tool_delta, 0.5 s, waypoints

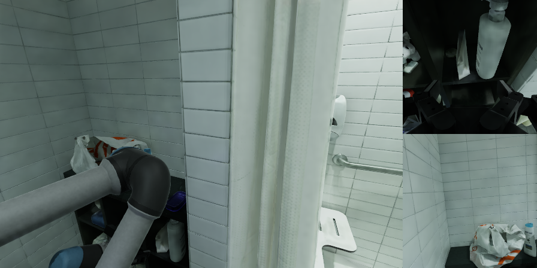R -252 643 573, 42 59 69, 85 0 -52, 85. Camera 798, -1 31 95, 100 2 0

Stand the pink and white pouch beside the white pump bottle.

done
